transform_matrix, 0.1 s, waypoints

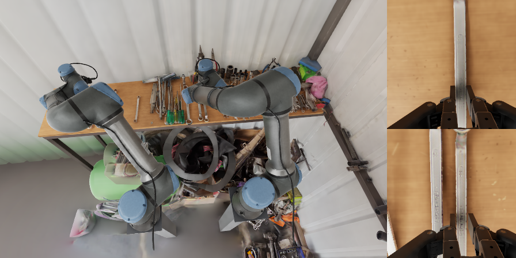R 623 -117 24, 1 0 -100, -1 -100 0, 19. L 680 596 22, 0 0 -100, -2 -100 0, 16. Camera -177 7 1050, 51 -3 -86, -10 -99 -2
right matrix: 1.000 -0.013 0.006 0.623 -0.013 -1.000 0.000 -0.117 0.006 0.000 -1.000 0.024; gripper: 0.019
left matrix: 1.000 -0.019 0.002 0.680 -0.019 -1.000 -0.002 0.596 0.002 0.002 -1.000 0.022; gripper: 0.016

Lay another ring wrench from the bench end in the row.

right matrix: 1.000 -0.015 0.007 0.623 -0.015 -1.000 0.000 -0.119 0.007 0.000 -1.000 0.048
left matrix: 1.000 -0.012 -0.001 0.679 -0.012 -1.000 -0.004 0.593 -0.001 0.004 -1.000 0.043; gripper: 0.000
